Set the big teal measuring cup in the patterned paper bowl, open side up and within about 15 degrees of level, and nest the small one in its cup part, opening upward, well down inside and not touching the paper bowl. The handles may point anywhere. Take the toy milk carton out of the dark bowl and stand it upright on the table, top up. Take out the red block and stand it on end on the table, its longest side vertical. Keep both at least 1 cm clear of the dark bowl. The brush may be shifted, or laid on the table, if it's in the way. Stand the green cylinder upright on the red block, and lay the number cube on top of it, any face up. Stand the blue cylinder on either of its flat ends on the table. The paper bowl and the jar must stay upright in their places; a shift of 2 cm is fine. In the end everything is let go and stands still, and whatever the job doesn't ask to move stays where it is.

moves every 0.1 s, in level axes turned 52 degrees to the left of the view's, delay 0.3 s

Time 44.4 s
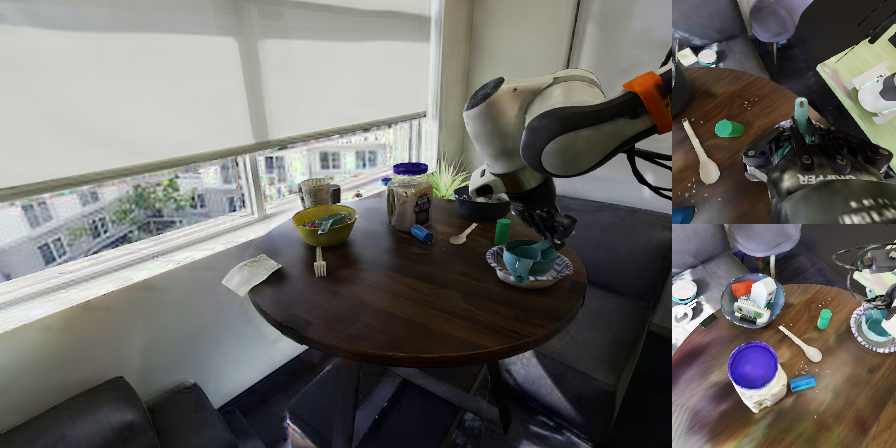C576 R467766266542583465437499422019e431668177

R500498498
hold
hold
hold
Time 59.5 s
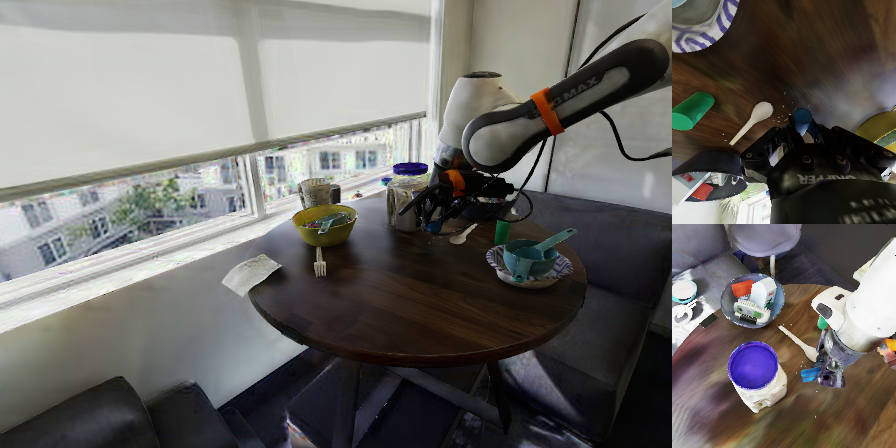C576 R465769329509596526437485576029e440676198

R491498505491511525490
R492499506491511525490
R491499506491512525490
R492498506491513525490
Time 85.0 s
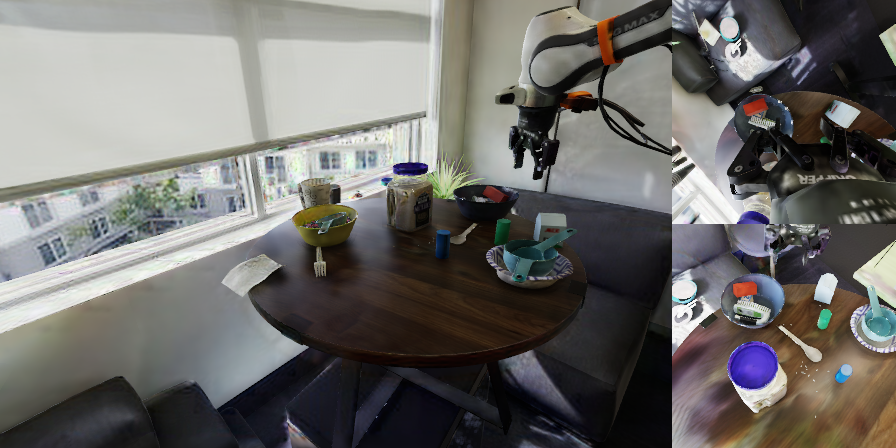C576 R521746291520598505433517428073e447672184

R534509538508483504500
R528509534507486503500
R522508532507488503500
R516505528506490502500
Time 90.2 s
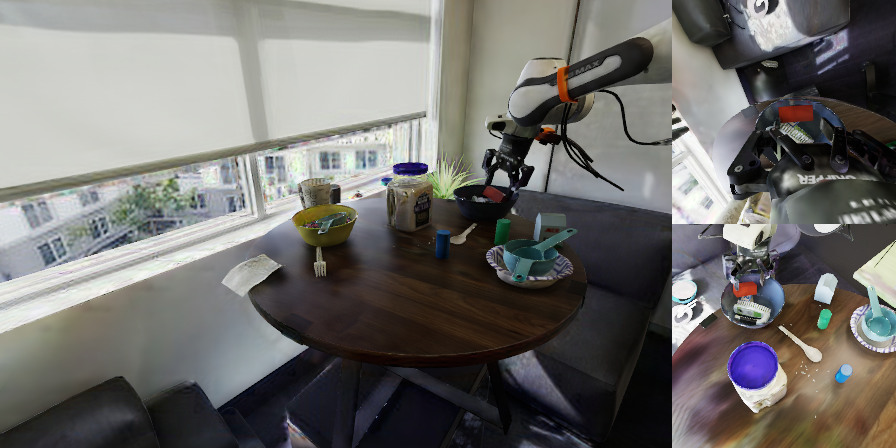C576 R539766310509597523457525413073e464684198

R505508508
R505506508
R505506508
R505506508
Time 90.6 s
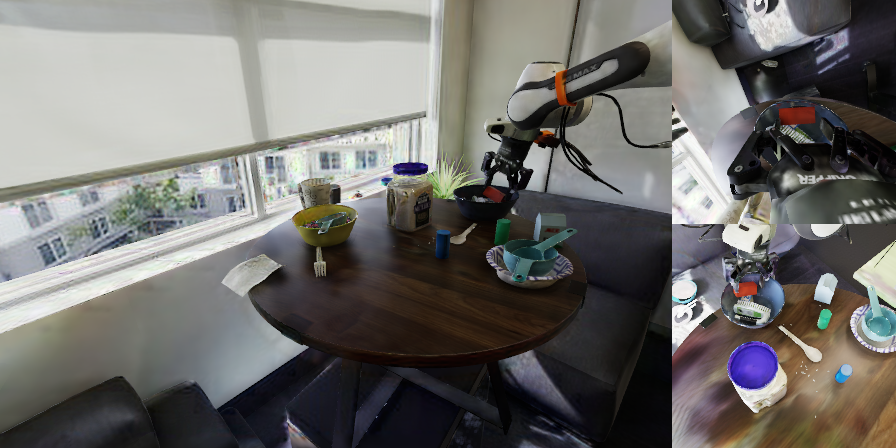C576 R539767310509597523457525413073e465685199

R505506507
R504506506
R502504504
R501502502
hold
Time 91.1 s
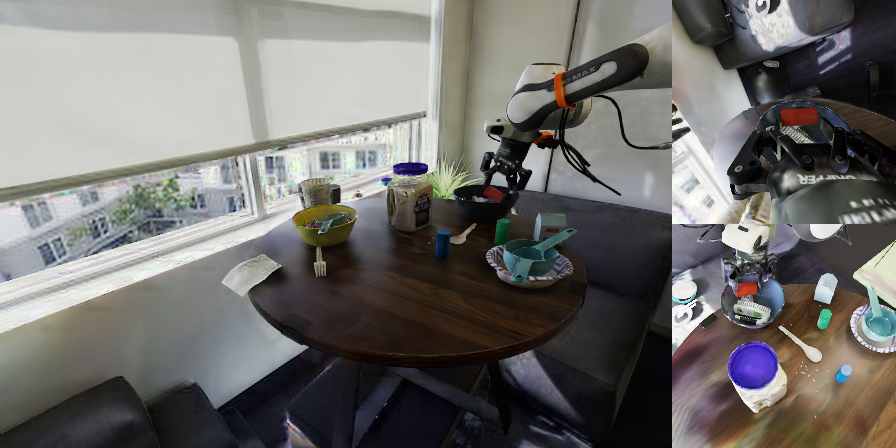C576 R540768312510596524457526414073e465685199

hold
R499498500
hold
hold
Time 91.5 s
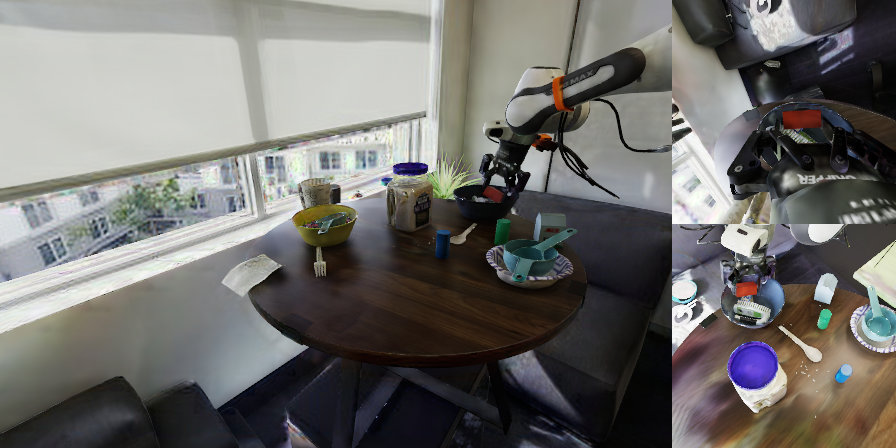C576 R541769312510596525456527414073e465686200

hold
R501498499
R501498499
R501498499
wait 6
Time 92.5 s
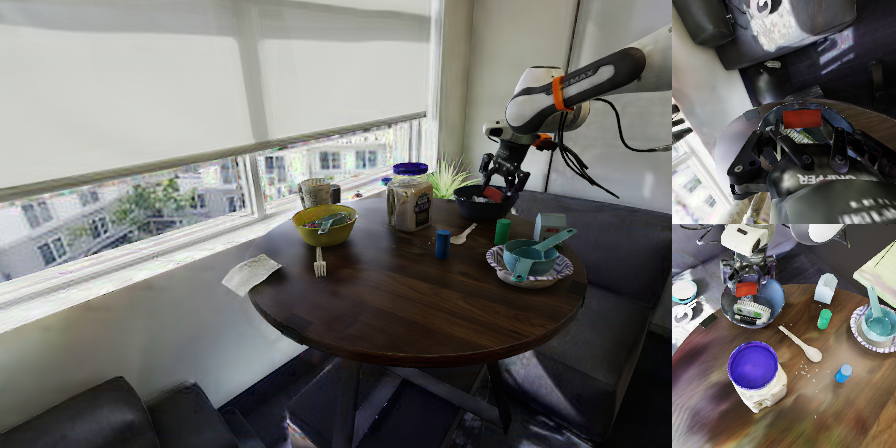C576 R541769312511596525456527414073e465685200

hold
R499501500499500500460
R499501500499500500460
R499501500499500500460
R500501499499500500460
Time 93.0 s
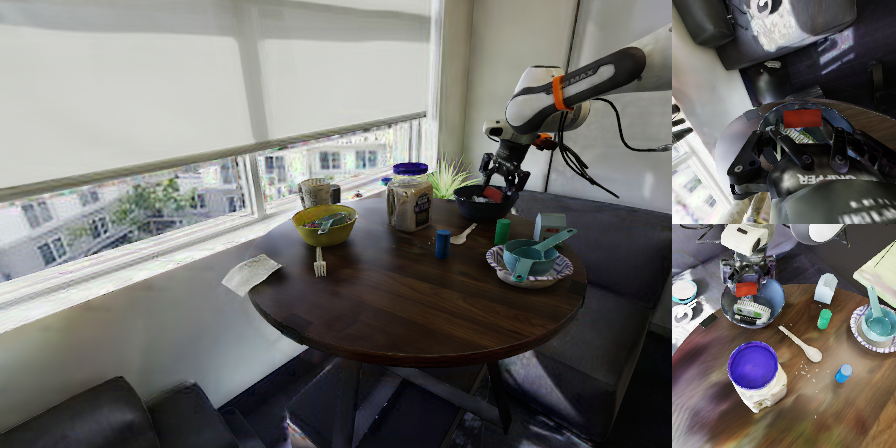C576 R541769313511596525456527414072e465685200

R500501499499500500460
R500501499499500500460
hold
hold
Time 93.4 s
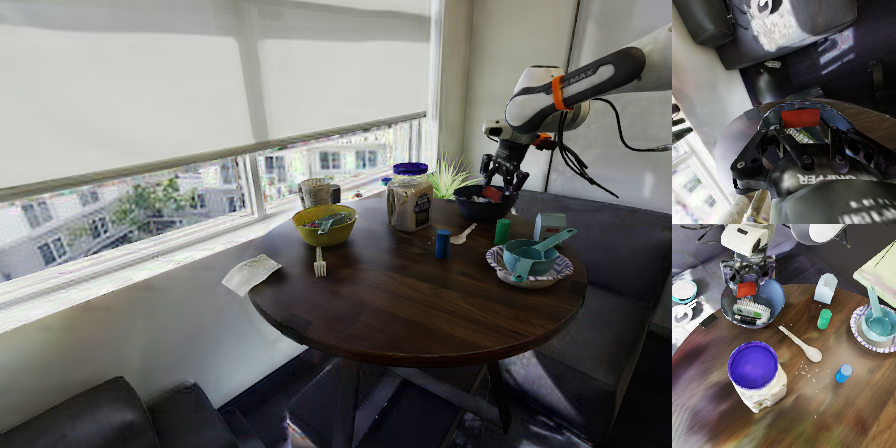C576 R541769313511596525456527414062e465685200

hold
hold
R500497500
R500493500
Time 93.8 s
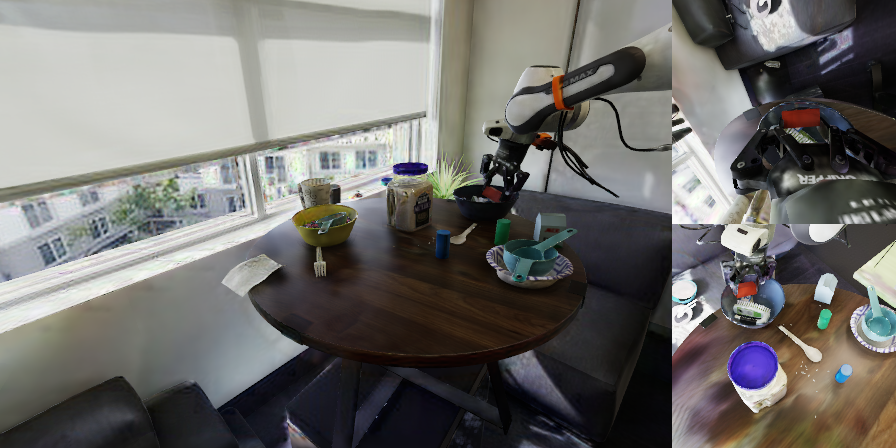C576 R541769312510596525456527414062e465685200

R498481500499495498490
R497471499498491496490
R493461495497484494490
R490455491495478492490
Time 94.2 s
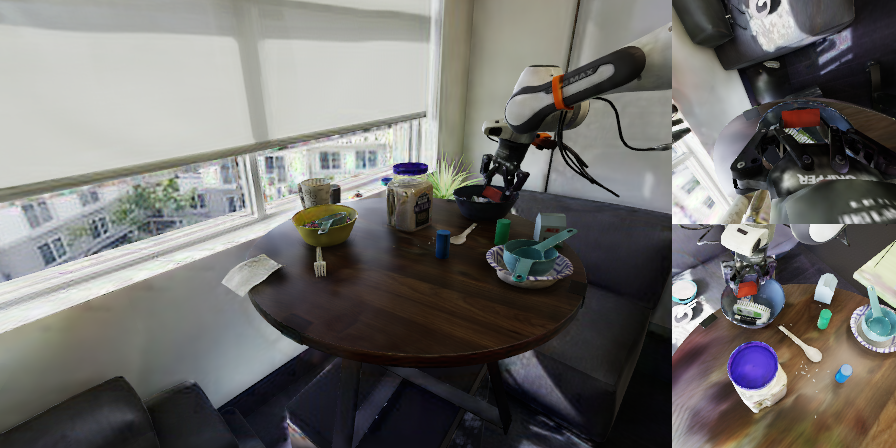C576 R540768312510596524457526414062e465685200

R483455485494475491490
R479459480494473490490
R473467475494472490490
R468476469493472490490
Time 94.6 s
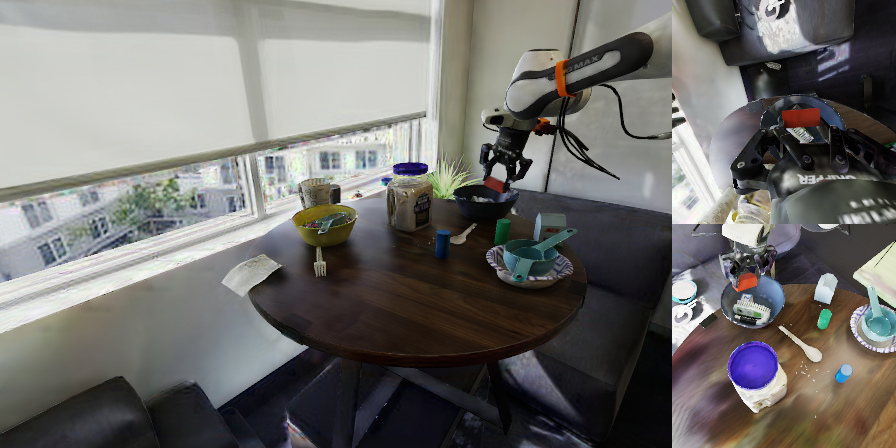C576 R539759311513597522470525408062e463683198

R463487463492472490490
R460494459492471490490
R459502458493471490490
R459508458493471489490
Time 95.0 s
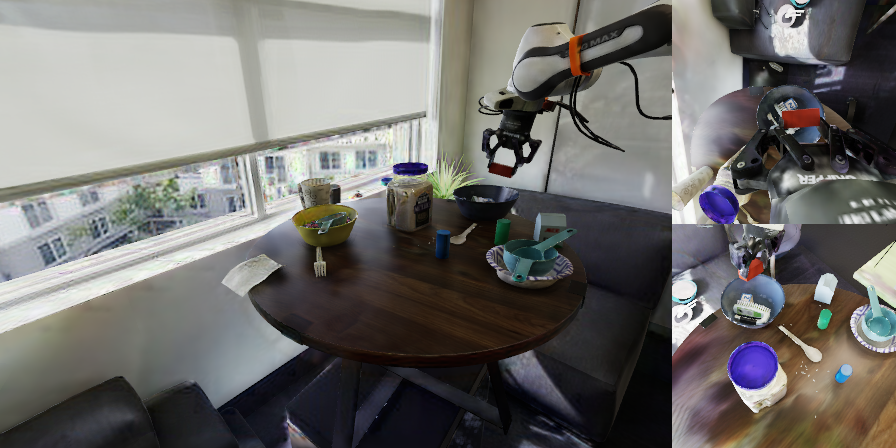C576 R533748307517597519496520402062e457678193

R463516461494471488490
R466522463495471488490
R472527469495472489490
R477529474496473489490
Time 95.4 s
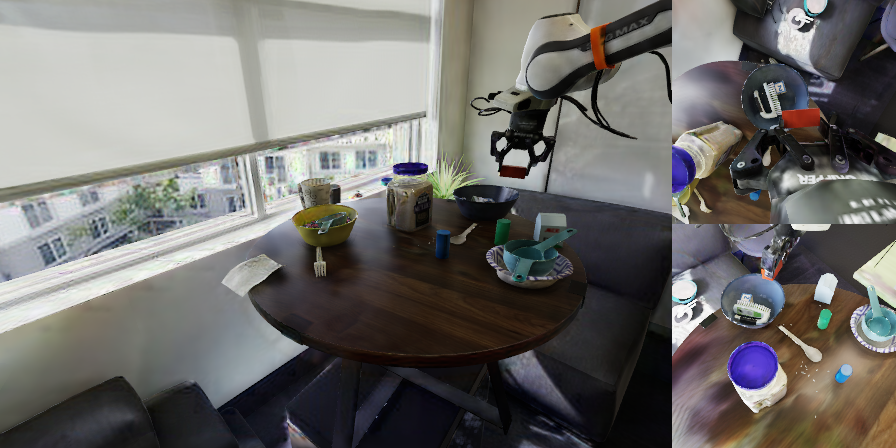C576 R523747298520597516524511403062e448672185

R484531481497478491490
R488532487498483492490
R492532491500488495490
R494529495501492497490
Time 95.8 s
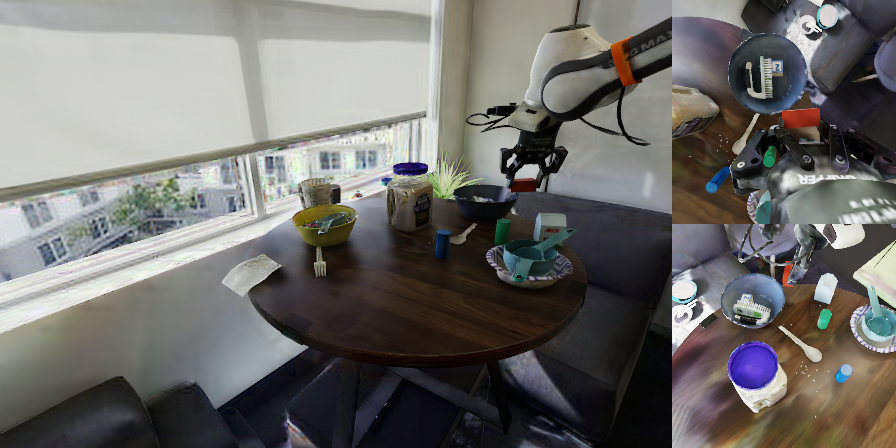C576 R515754290525596515548501412062e441669178

R496523497502494498490
R498519499502496498490
R500517500502496498490
R500516501502497498490
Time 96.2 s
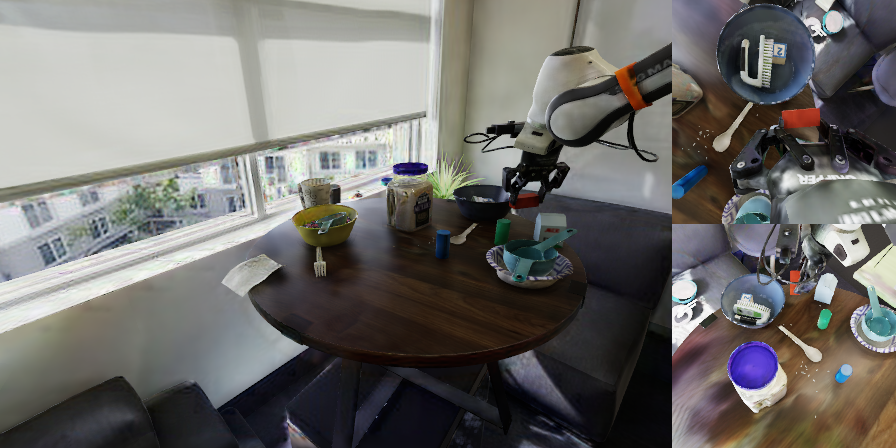C576 R513763287528595515556497417062e440669177

R501515502503498499490
R501514502503498499490
R501513502503499499490
R501513502
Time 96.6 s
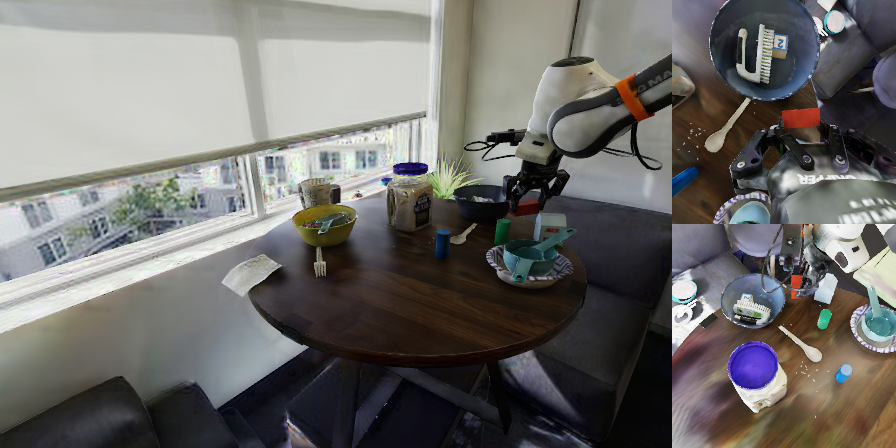C576 R513767287528595515557496418062e440669177

R501511502
R501509502
R501506502
R501504502
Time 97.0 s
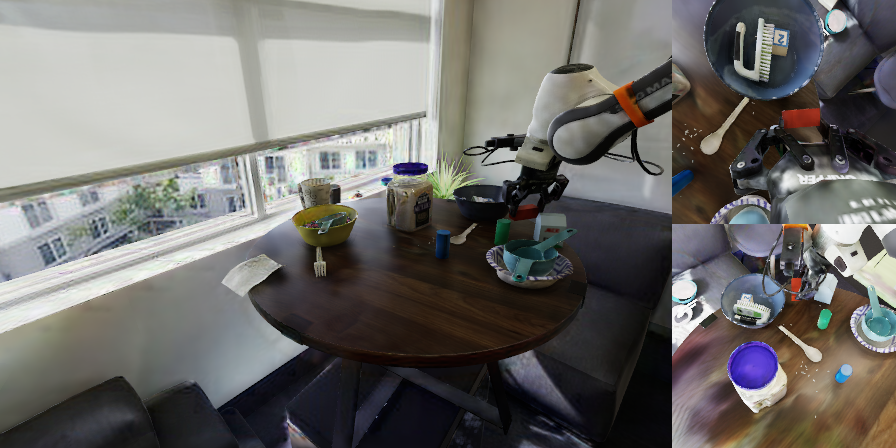C576 R513770287528595515558496418062e441669178

R501504502
R501504502
R501504501
R500503500
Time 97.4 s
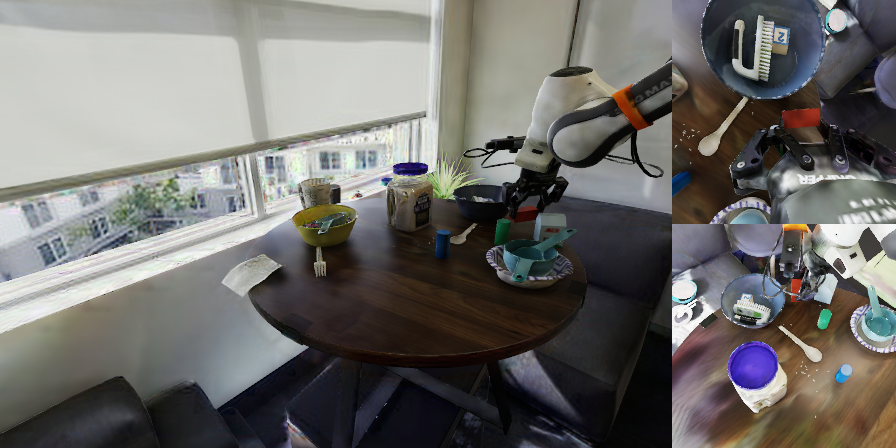C576 R513771287528595515558496418062e441669178

hold
hold
hold
hold
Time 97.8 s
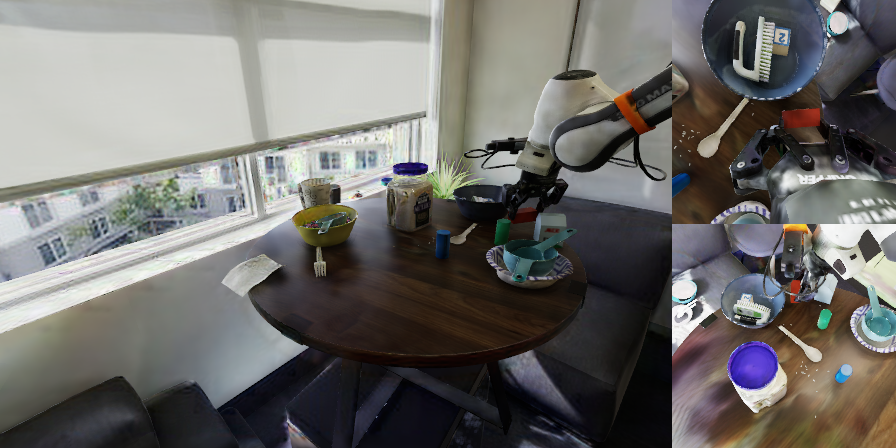C576 R513772287529594518558498419062e441669178

hold
hold
hold
hold
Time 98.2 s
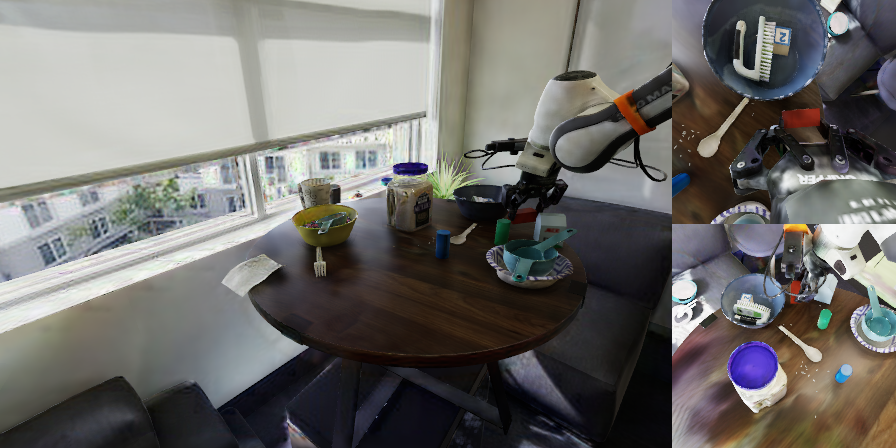C576 R513772287529594518558498419062e441669178

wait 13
R500505499
R500509498
R499509498
R499512499
R500514500500500501490
R500515501
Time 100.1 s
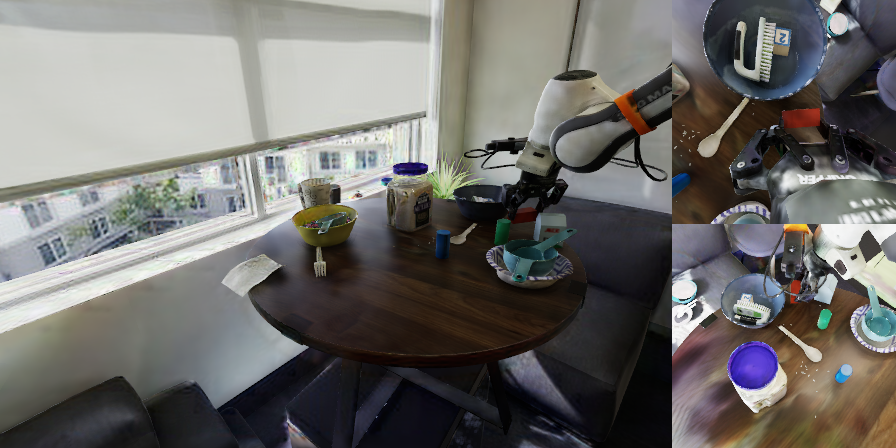C576 R513772287529594518558497419062e441669178

R500517502
R501514502
R501513503
R502511504
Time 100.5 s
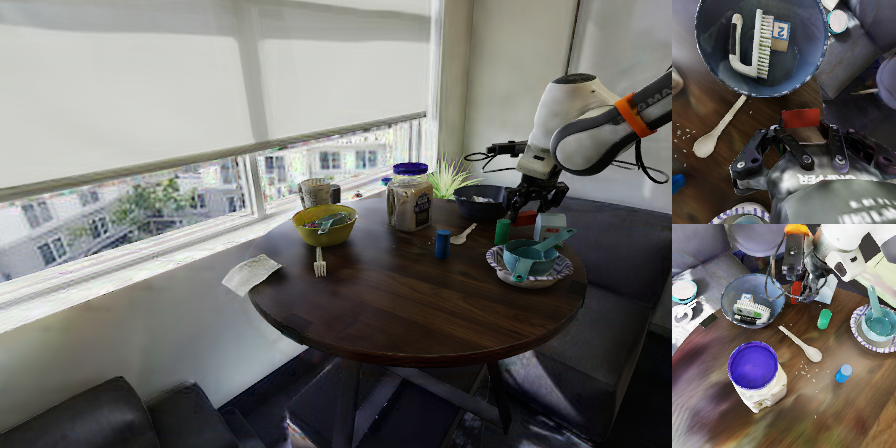C576 R512774286529594517558497418062e442669179

R502509504
R502508503
R502507503
R502507503
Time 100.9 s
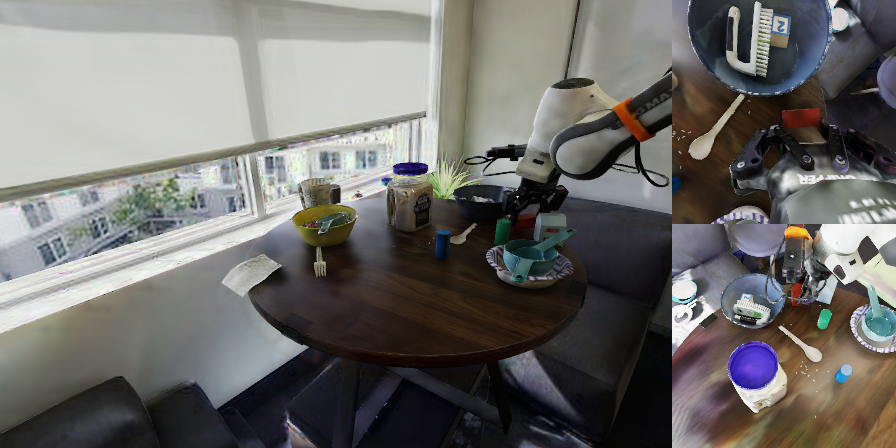C576 R512776286528594516558497418062e442669179

R501507503
R501505502
R501503500
R500503499
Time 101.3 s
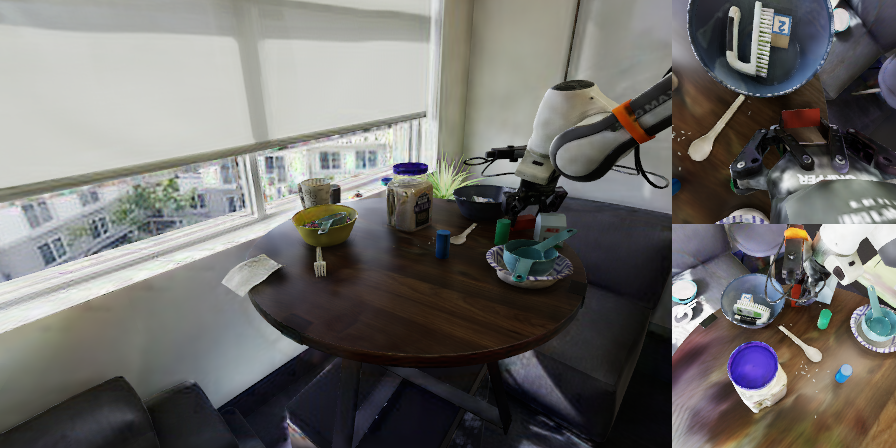C576 R513777287528594517558497418062e443670180

R500503499
R499501499500500501517
R499500499500500501517
R499497499500499501517
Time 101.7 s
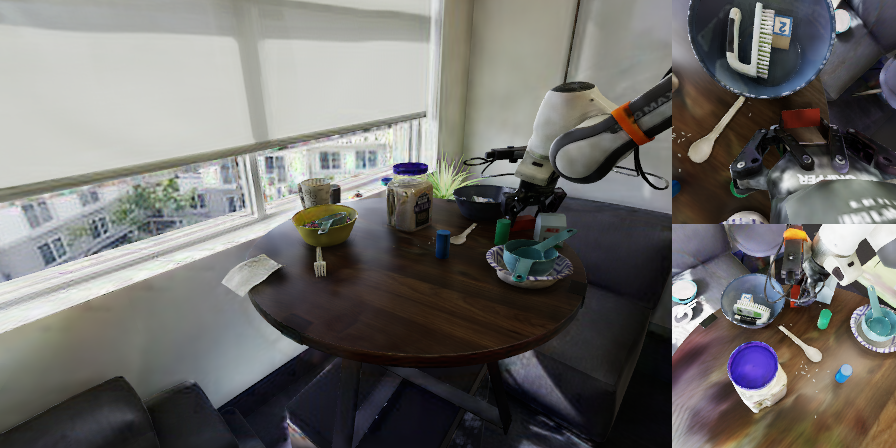C576 R513777287529594518558498419062e443670180

R498493499501498501512
R498486500503493501500
R497480500505488500500
R497477499508481500500
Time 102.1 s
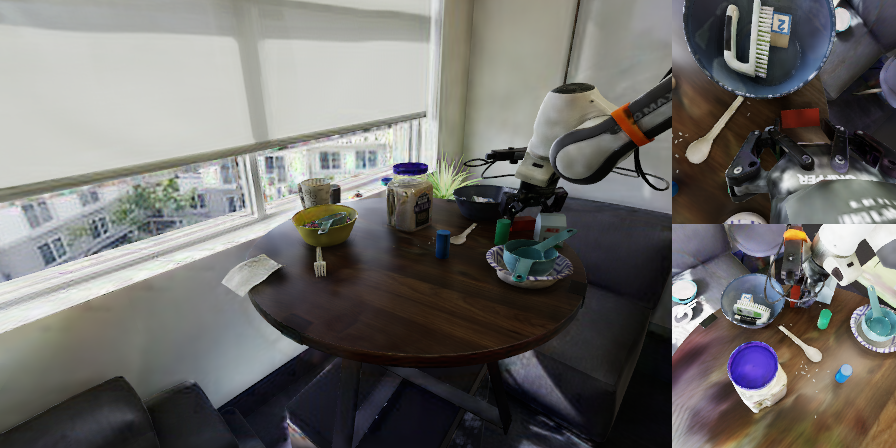C576 R513778287528594518558498418077e443670180

R497475496508479497500
R497479493506484497500
R495484493504488499500
R490485495505487498500e512497466
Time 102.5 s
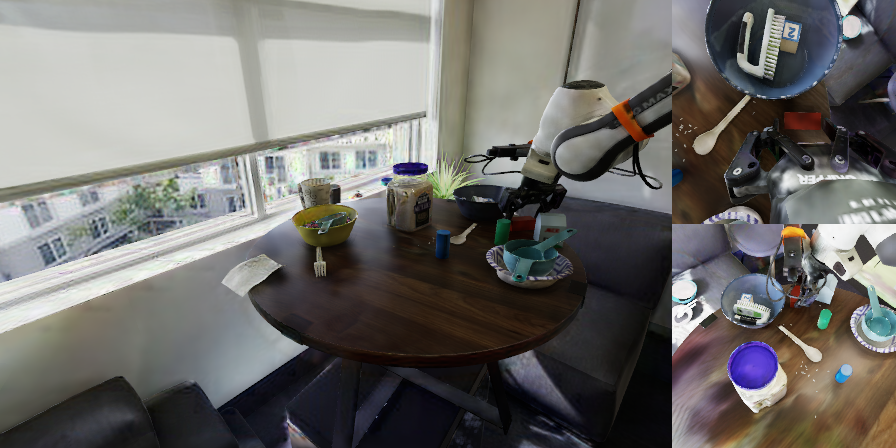C576 R514776289525593525566502425079e443669179

R490486498506486502500e531501459
R491483499509479502500e561509437
R491483498511473503500e586520418
R490486496513467504500e613537401
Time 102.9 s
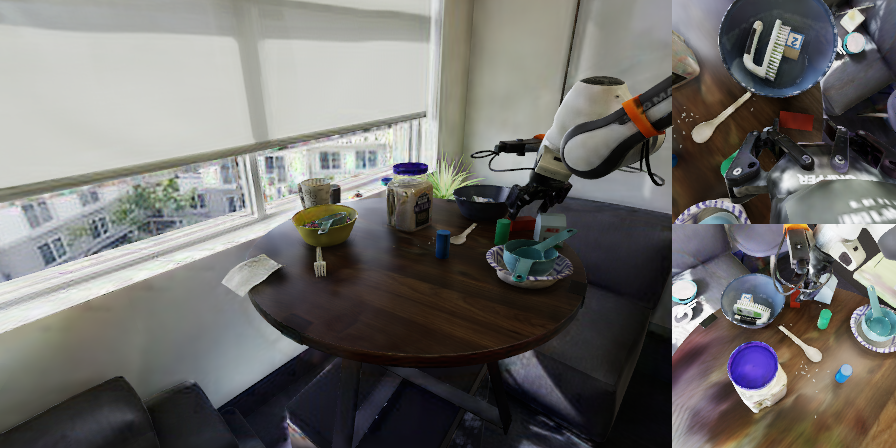C576 R515773287526592531573502432079e441669175

R487496495514461507500e640561387
R483509494514457510500e666595378
R479525495513454512500e687640377
R474538496511452515500e703710387
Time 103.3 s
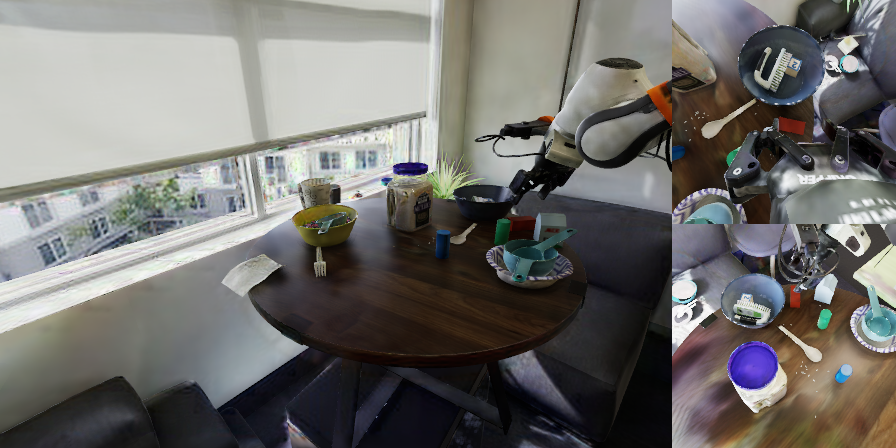C576 R518760288531587539580498440079e445669166

R471541501512452516500e702832432
R471530508515463516500e671825456
R479522513516471517500e641805476
R492520512517479517500e615781492
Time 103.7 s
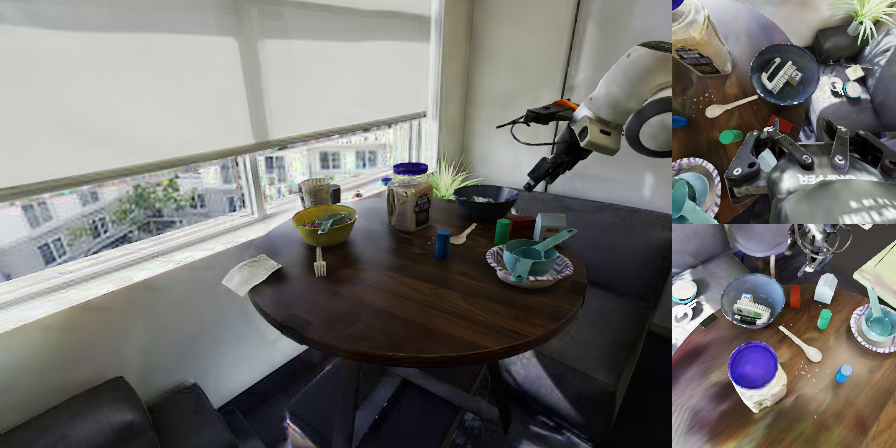C576 R520755284525584549592495462079e467679145

R500522511516485518500e591754504
R503524511515489519500e569726512
R503524511513493519500e550695518
R500521511512495520500e533661520
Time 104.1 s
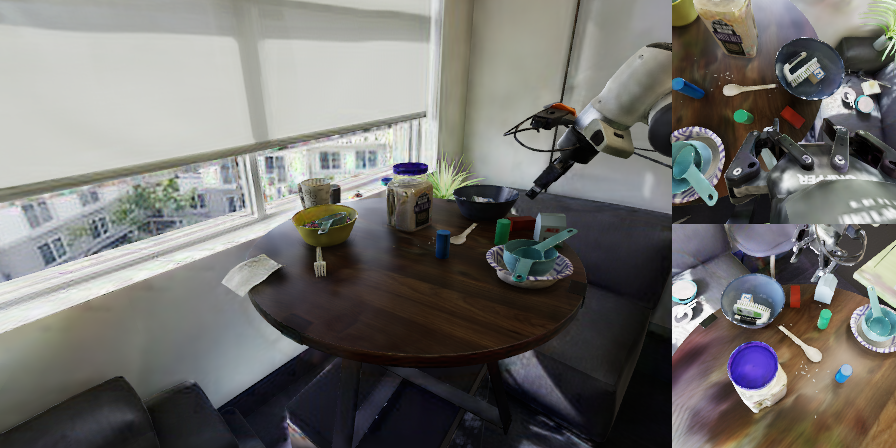C576 R513755284515584552598494482079e491705132

R496517510511496520500
R495510507509496517500
R497505502505497511500
R499501499502497505500
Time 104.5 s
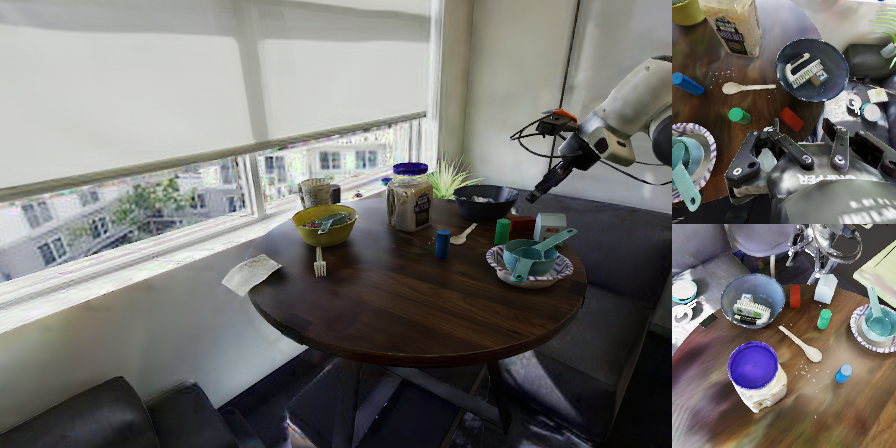C576 R515760285508581558599500487079e505737132

R501499498500497502500
R502499498
R502500498
R502502500
